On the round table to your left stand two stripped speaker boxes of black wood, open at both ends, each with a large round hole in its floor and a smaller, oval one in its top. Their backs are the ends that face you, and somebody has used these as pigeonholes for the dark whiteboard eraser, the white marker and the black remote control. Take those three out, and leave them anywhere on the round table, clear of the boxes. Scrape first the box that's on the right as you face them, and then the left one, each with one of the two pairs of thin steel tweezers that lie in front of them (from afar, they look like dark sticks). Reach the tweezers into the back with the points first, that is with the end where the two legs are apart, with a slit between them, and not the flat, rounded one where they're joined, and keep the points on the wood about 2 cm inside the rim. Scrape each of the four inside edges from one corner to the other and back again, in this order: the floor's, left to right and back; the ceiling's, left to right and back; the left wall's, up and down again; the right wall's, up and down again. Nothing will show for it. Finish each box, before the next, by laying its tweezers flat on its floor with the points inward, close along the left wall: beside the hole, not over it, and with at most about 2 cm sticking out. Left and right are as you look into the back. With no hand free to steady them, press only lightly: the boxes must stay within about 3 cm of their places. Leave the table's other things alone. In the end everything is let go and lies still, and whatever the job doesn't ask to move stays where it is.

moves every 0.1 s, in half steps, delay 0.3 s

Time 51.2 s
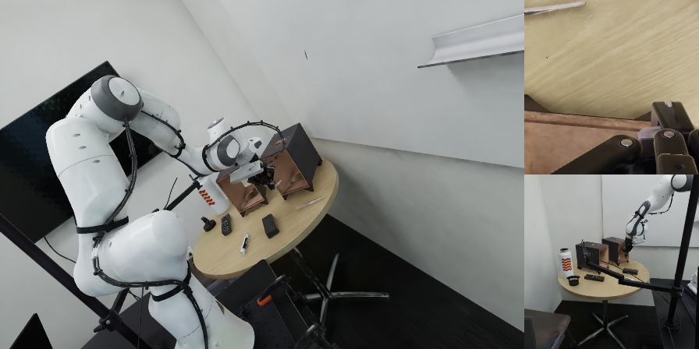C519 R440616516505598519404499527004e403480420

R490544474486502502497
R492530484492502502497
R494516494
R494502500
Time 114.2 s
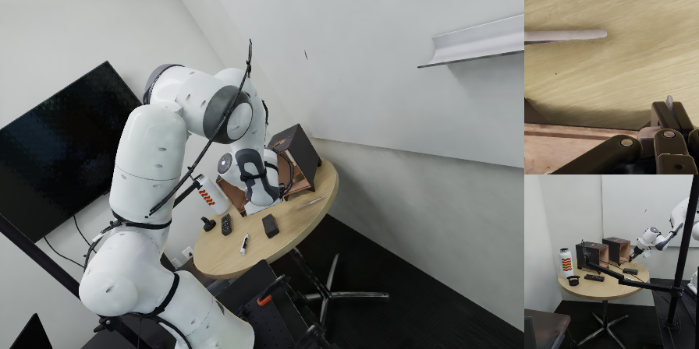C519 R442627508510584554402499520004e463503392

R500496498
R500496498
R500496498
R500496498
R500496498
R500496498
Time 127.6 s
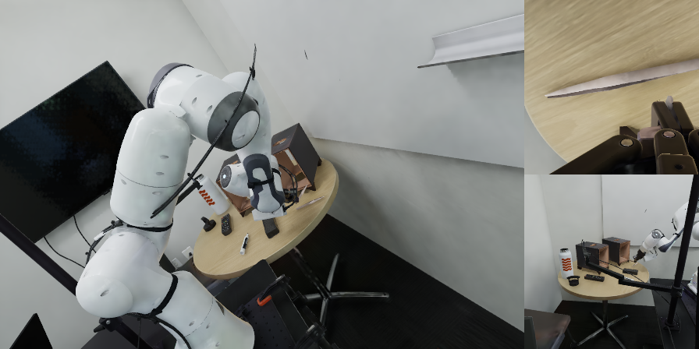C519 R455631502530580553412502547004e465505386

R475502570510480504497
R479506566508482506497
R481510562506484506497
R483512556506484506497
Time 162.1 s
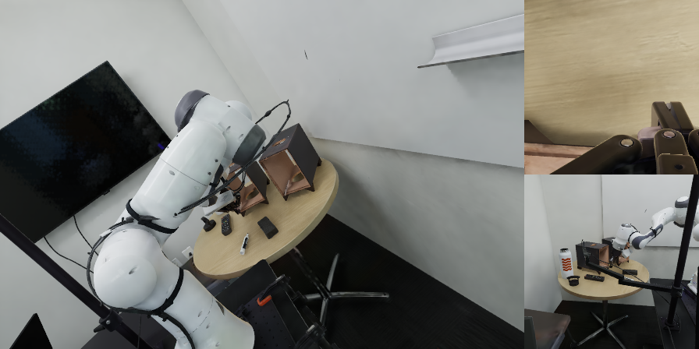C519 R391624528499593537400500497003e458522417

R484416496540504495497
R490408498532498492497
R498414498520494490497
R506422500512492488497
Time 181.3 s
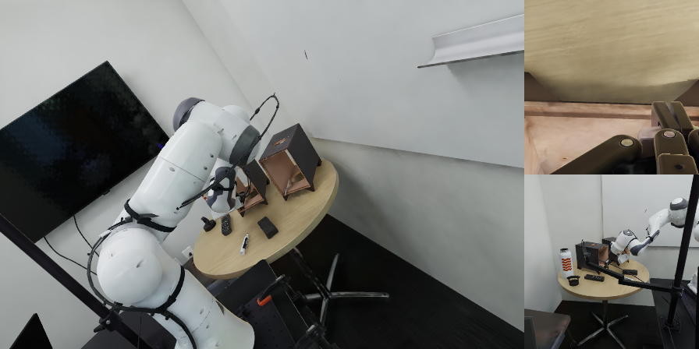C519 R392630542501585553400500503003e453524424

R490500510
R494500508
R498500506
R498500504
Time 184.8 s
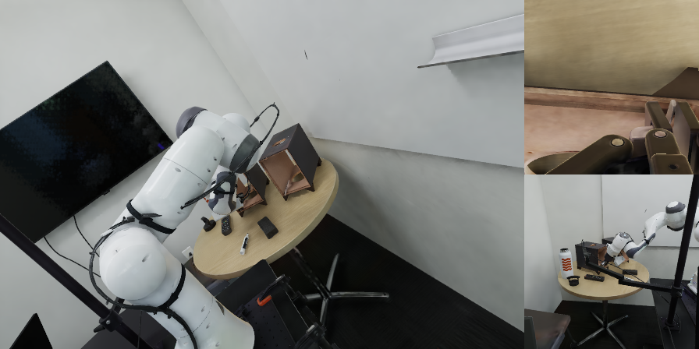C519 R387633549499584555400500498011e449529429

R507470434
R527446408500502500506
R548424387500502498506
R570420389502502496523
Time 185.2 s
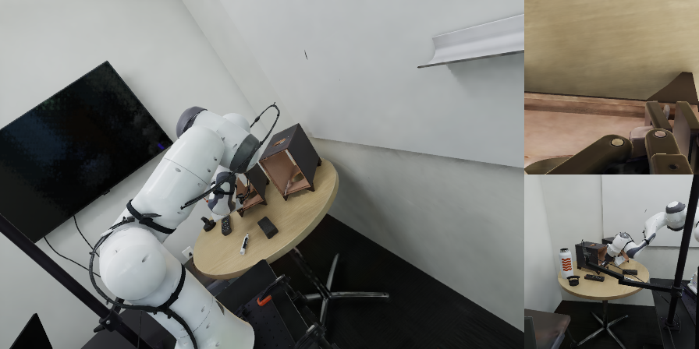C519 R386633548497584554400499497011e450529428

R582424393500504494520
R584436403500504492516
R581444411498502492528
R577446415498500492521
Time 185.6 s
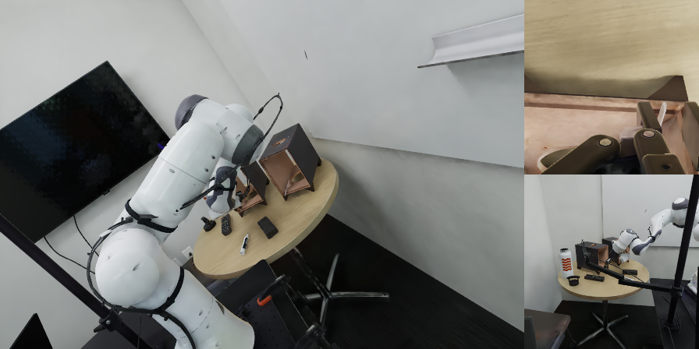C519 R390625538494583555400496496024e456523419

R573448421498500492520
R571450423498500492528
R565454427496500492520
R557460433496500492516
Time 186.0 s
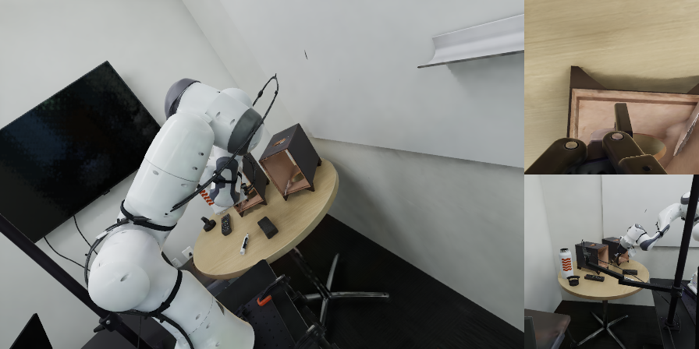C519 R401617528494583556400496496050e461513407

R545468443496498490510
R535474449496498490512
R527478454496500492510
R523480458496500492507
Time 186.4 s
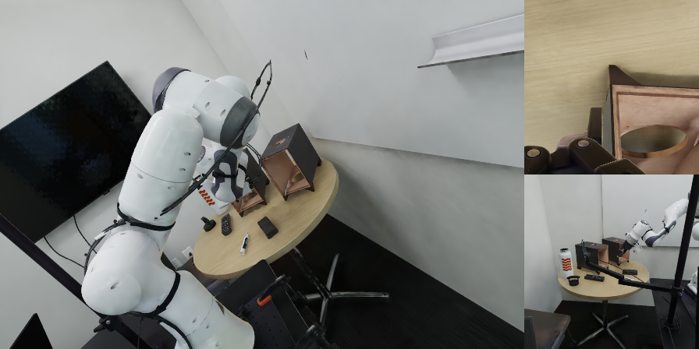C519 R411612522494583556400496496073e463507398

R523482462498500492500
R523482462498500494500
R519486466498500494500
R519486466496500494500
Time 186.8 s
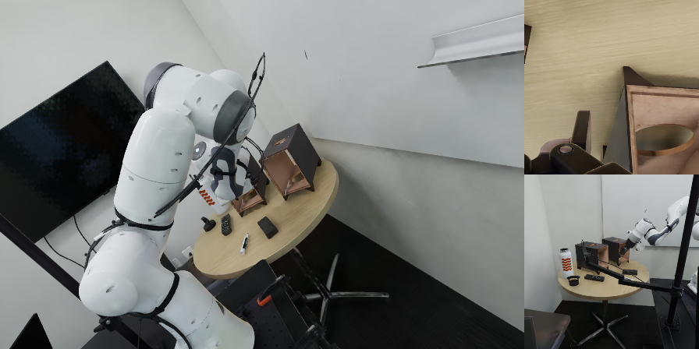C519 R414609519495583555400497496084e462503393

R517486466496500494500
R516486468496500492500
R512488470498500492500
R510492472498500492500
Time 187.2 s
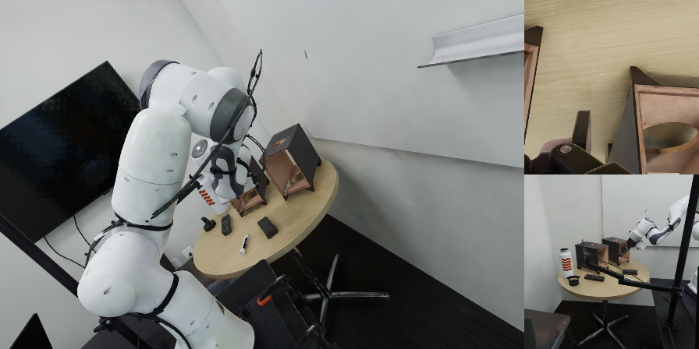C519 R416608517495583555400496495084e462502391

R508494474498500494500
R508494476498500494500
R508494476498500494500
R508494480498500494500
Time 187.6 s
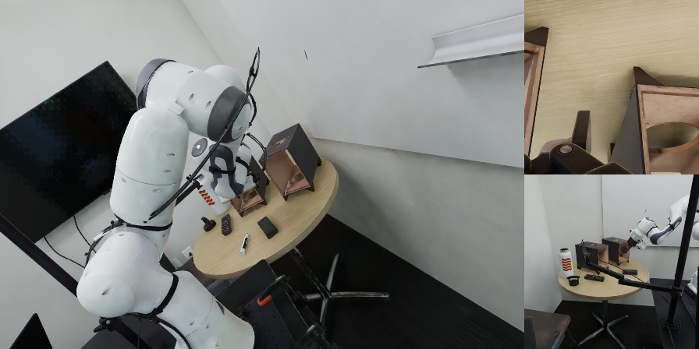C519 R417607516495583555400497495084e462501390

R506494486
R502496492
hold
hold
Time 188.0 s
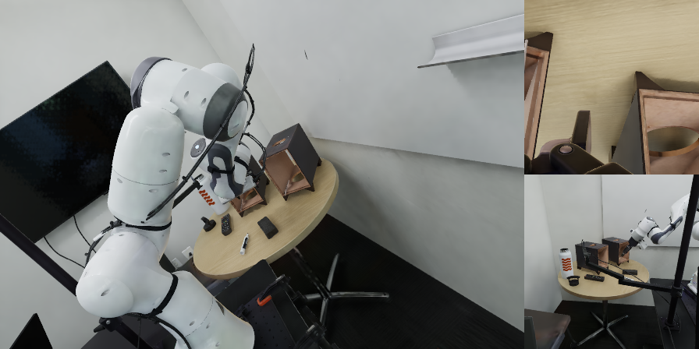C519 R418607514496584555400499495084e461499389

R498500504
R498500504
R498500504
R498500506
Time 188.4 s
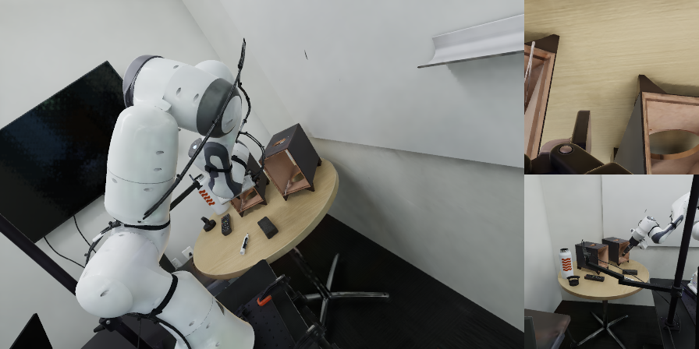C519 R418606513498584554400501494084e460497388

R498500504
R498500504
R498500504
R498500504
R500500504
R500500504
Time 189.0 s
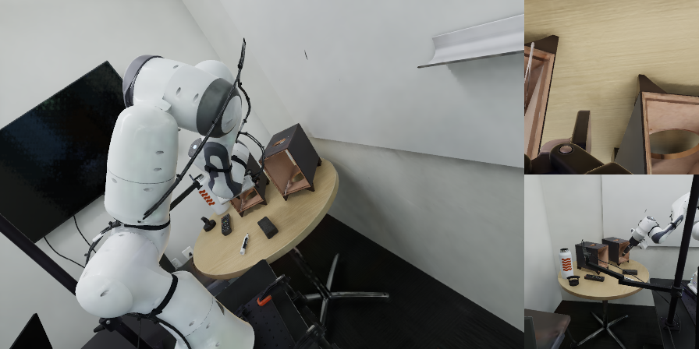C519 R418606513497584554400500495084e460497388

R500500504
R500500504
R498500504
R498502504
R498502504
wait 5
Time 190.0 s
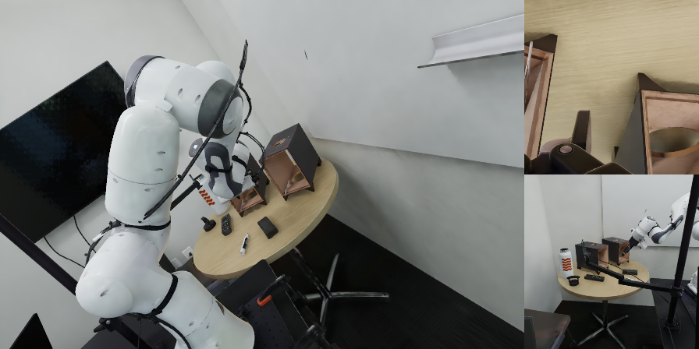C519 R418606513497584555400499496084e460497388

hold
hold
hold
R504502498
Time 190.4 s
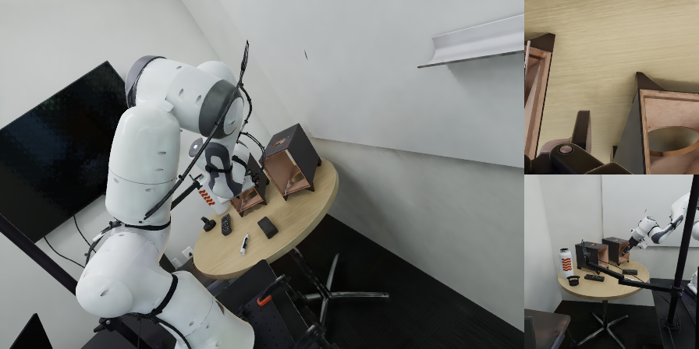C519 R418606513496584555400499495084e460497388

R504502498
R504502498
R504502498
R504502498
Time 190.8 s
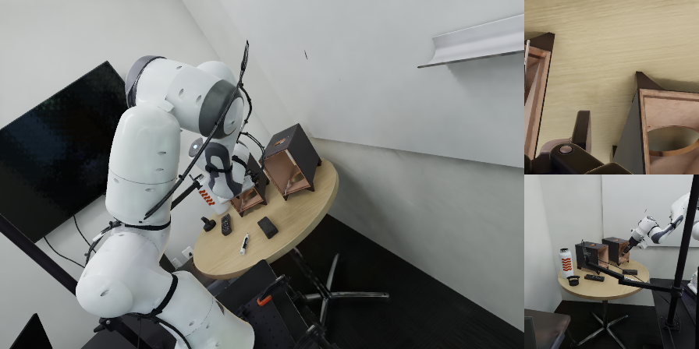C519 R418606514496584555400499495084e460497388

R504502498
hold
hold
hold
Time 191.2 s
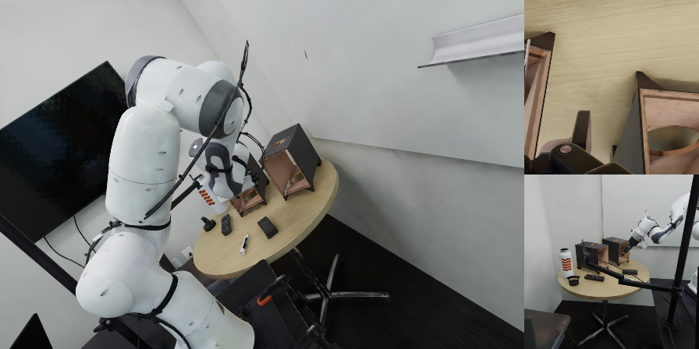C519 R418606514497584555400499495084e460497388

done
